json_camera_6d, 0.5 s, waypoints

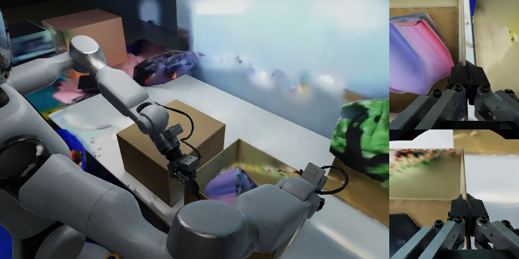R 380 221 895, 49 22 84, 73 42 -53, 4. L 13 217 899, 50 86 4, -70 43 -57, 4. Camera 924, 0 -79 -61
{"right": {"position": [0.380, 0.221, 0.895], "rotation": [0.469, -0.882, -0.046, 0.734, 0.419, -0.534], "gripper": 0.004}, "left": {"position": [0.013, 0.217, 0.899], "rotation": [0.512, -0.262, -0.819, -0.698, 0.430, -0.573], "gripper": 0.004}}

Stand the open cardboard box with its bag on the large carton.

{"right": {"position": [0.374, 0.070, 0.793], "rotation": [0.462, -0.884, -0.069, 0.731, 0.423, -0.536], "gripper": 0.000}, "left": {"position": [0.009, 0.067, 0.798], "rotation": [0.498, -0.272, -0.823, -0.692, 0.448, -0.567], "gripper": 0.000}}
